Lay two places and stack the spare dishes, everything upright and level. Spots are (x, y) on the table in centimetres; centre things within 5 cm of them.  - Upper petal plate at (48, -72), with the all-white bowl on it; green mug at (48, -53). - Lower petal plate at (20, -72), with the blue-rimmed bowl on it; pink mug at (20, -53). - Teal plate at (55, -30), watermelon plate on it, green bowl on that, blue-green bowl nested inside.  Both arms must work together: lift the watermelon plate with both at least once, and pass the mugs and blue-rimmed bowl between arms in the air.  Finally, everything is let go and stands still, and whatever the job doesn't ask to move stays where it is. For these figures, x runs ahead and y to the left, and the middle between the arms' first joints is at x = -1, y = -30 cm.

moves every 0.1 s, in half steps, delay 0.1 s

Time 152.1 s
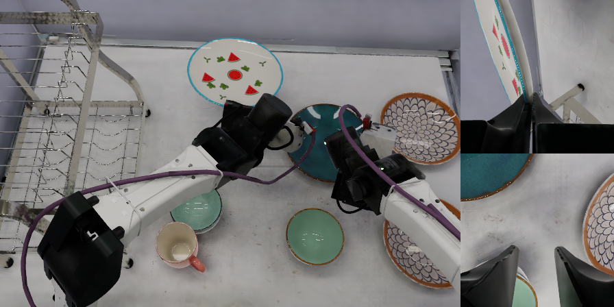C565 R567701319534585541591481463039 L500678362507557582491582444004

R475486553506476466500 L409380499508486495497
R472486553508476467500 L416382496508490495497
R471488552507474465500 L418382493508492495497
R466490552507470462500 L418384493507494497497
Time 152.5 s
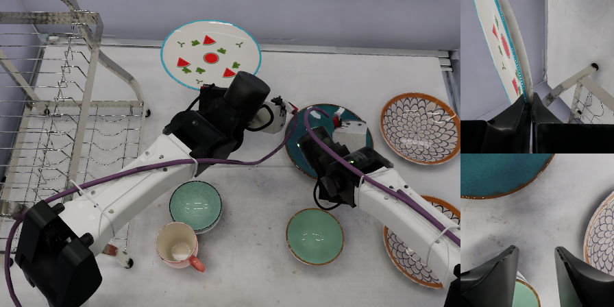C565 R562704322540582541591467476039 L489667363503555583495583445004

R472486551508474467500 L431400491504494498497
R469488551506472464500 L441414490504496498497
R468488553505470461500 L452428487
R460492558504466458500 L462448486
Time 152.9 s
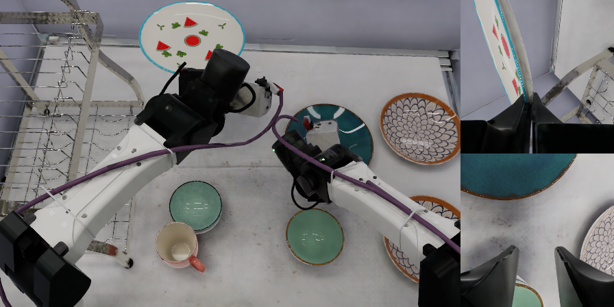C565 R558706325546578543588453491039 L482656364501554584497584446004

R458500554502462454500 L469456486
R462500552502462454500 L475458487505498496497
R463498553503462453500 L477458488508496495497
R462498554505460454500 L478454489509496494497
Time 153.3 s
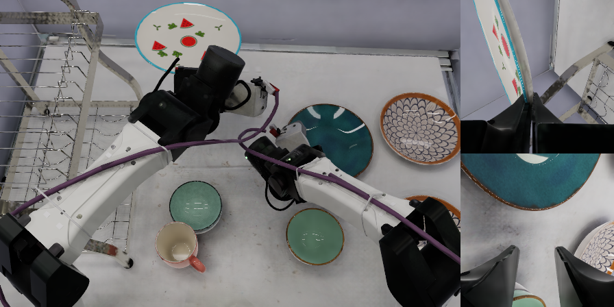C565 R552710328552572546577437511039 L480656364501557582495582443004

R462498554505460454500 L477454491509496494497
R461498553504462458500 L479456492509496494497
R461494553507464462500 L484466495508496495497
R462490552510470468500 L491482499
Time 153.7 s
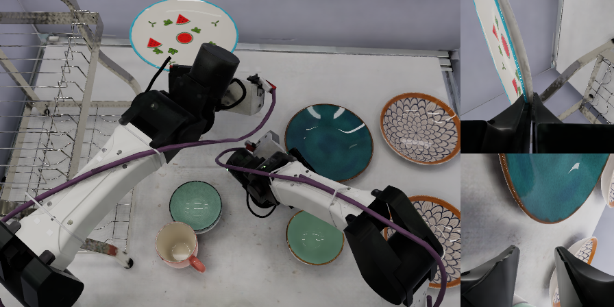C565 R548715331557565550559425530039 L478651363501554584497584446004

R467486548511474474500
R468484546513478478500 L502514504
R469484544514480480500 L502516504
R468484541513482482500 L502516504
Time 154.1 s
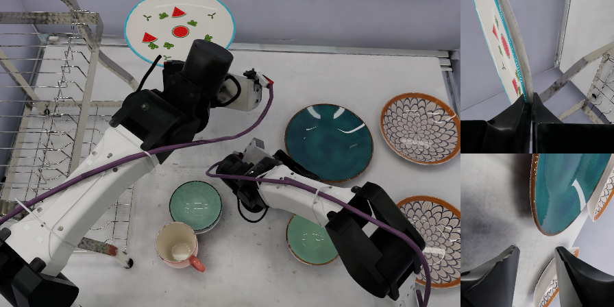C565 R546717333558560555545420540039 L477648362502553585499585447004

R468486541514482485500 L502516504
R467486539514484485500 L502514504
R474482536516488489500 L502514504
R476480532519492493500 L504516505
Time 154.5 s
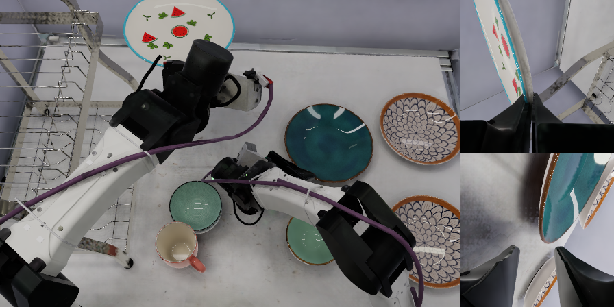C565 R544718335558558557536419545039 L477648362501552585499585448004

R480478530518494497500 L504514505
R480476530519496500500 L505514503
R481478528519496500500 L503510502
R481476528519496500500
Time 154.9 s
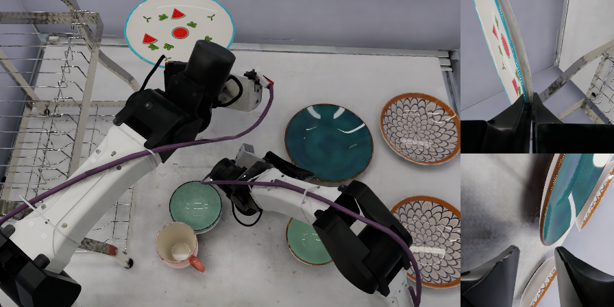C565 R544719336558557558534418546039 L477649363500553585498585447004

R483480525517496499500
R487484518512498500500
R492492509507500500500
hold
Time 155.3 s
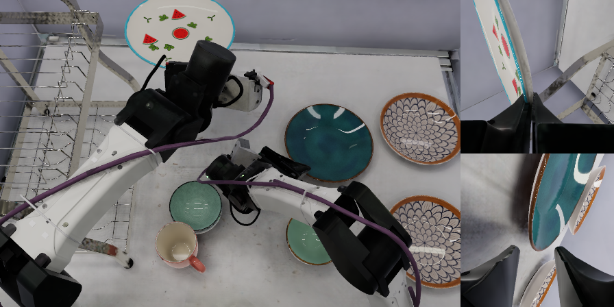C565 R541716339557552563533415541039 L477650363500553585498585447004

hold
R503504495
R503502495
R502502497
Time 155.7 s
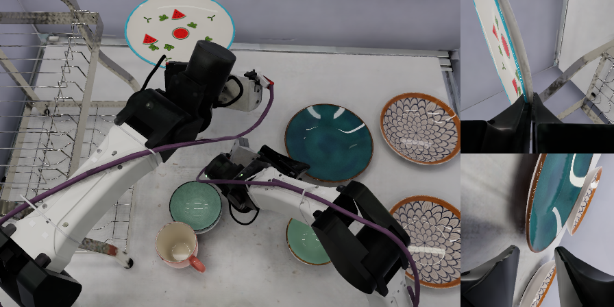C565 R541716339557551564533414540039 L477650363500553585498585447004

R502502497
R502502497
R502502497
R502502497
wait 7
R499506497500500500490
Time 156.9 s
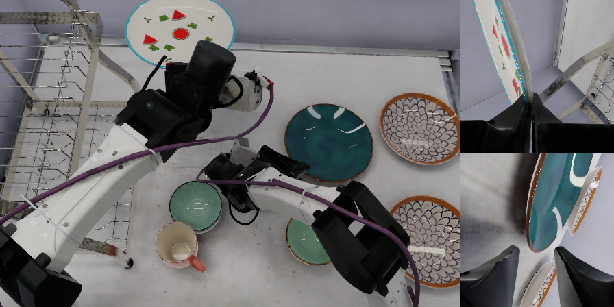C565 R541716339557551564533414539039 L477650363500553585498585447004

R499510495498500499490
R501518498498500499492
R503526502
R512530512
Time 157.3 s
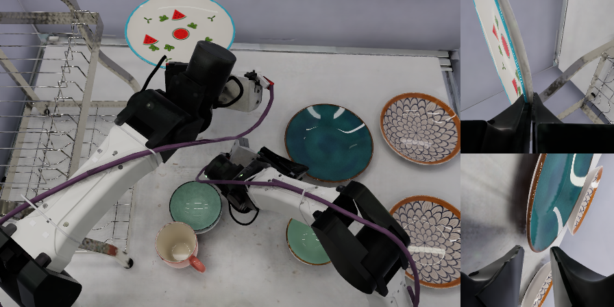C565 R541716339557551564533414539030 L477650363500553585498585447004

R520534521
R524532531
R528528538
R525522536
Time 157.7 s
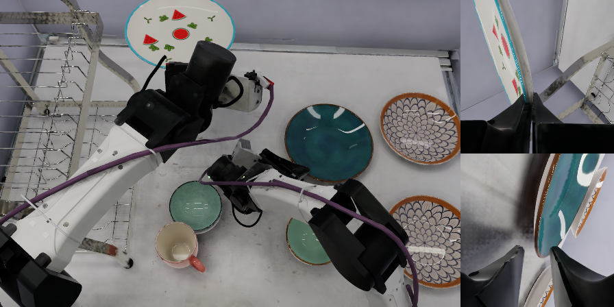C565 R543719340558551564533414539030 L477650363500553585498585447004

R517520529
R508516521
R503514514
R503514511
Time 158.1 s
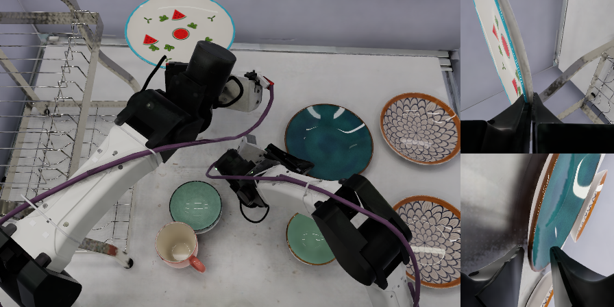C565 R545720344558551564533414538030 L477650363500553585498585447004

R505514508
R505514508
R505514508
R504514505497498501482
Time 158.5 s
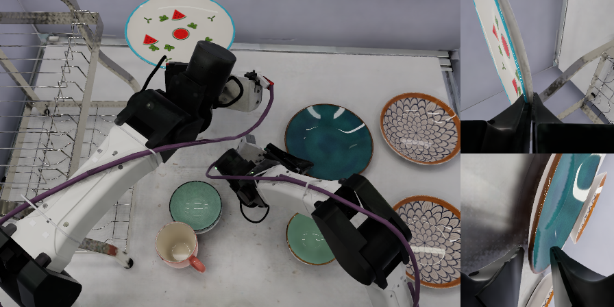C565 R545721344557551564533414539030 L477650363500553585498585447004

R502514501497498501482
R498508499500498500475
R496502500500500500487
R496500500502500501493
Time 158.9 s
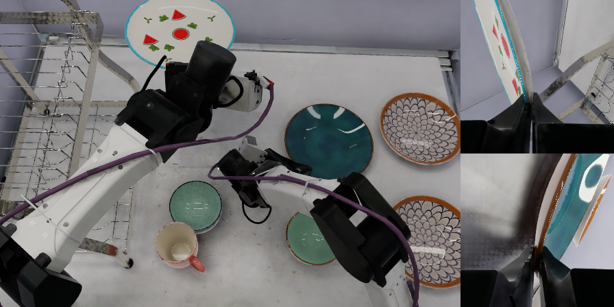C565 R546723344557552564533415541004 L477650363500553585498585447004

R497498501
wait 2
R497488501
R497478501
R497460501
R497442501
R496434500
R497426501
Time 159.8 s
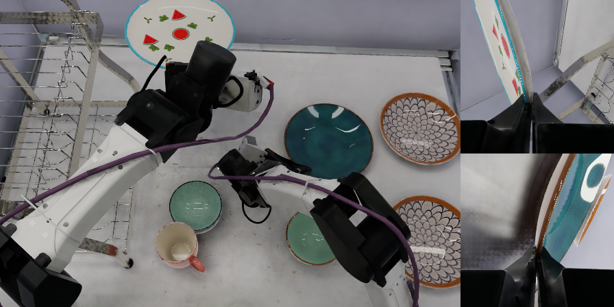C565 R546723344557553563532415541002 L477650363500553585498585447004

R496428502
R498430503507500500498
R498434508509500501498
R498434508512502500498
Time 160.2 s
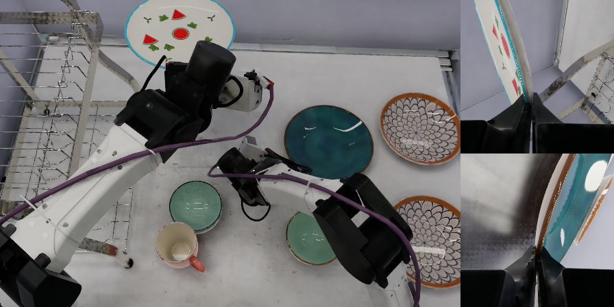C565 R546722343557555561533417545002 L477650363500553585498585447004

R498434508512502500498
R497434510512502500498
R498438511513502501498
R499444513516502500498
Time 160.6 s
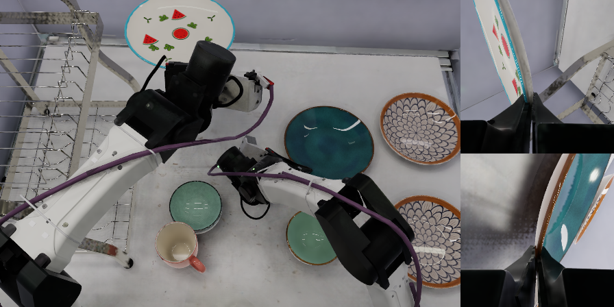C565 R546720343557556560532418547002 L477650363500553585498585447004

R499456513516502500498
R501474510513502498498
R505488508509502494498
R507496504507502492498
